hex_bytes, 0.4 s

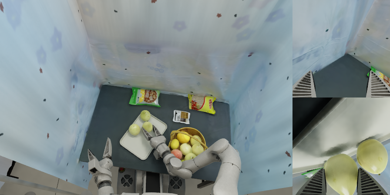R 28 1315 490, -43 36 83, -89 -34 -31, 72. L -251 1138 320, -27 37 89, 85 -34 40, 119. Camera 1374, 1 87 48, 100 -1 0

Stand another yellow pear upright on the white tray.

8507E181780181080348E80080080080080080001C
